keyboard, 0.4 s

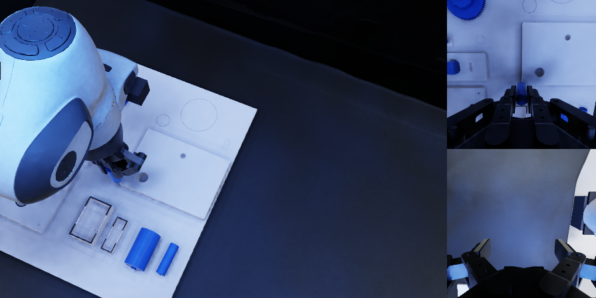R 269 489 39, -1 100 -3, -33 -3 -94, 85. L -166 706 273, 0 100 -1, 92 -1 -39, 15. Camera 787, 0 92 39, 100 0 0

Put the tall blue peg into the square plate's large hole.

L> a49 s10 x15
